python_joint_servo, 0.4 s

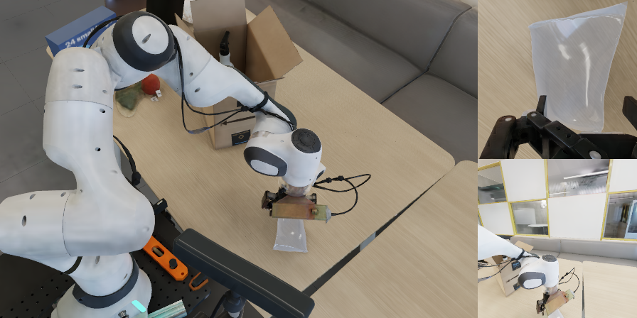R joints -132 -60 129 -125 83 135 -107, 484 -92 73, -1 3 -100, -69 73 3, 88. Camera -40 -424 1098, 44 44 -78, 72 -70 1
arm.servo_j([-2.306, -1.050, 2.245, -2.179, 1.449, 2.355, -1.874])
arm.gripper.move(0.088)

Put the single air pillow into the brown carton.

arm.servo_j([-2.363, -1.162, 2.310, -2.090, 1.520, 2.391, -1.904])
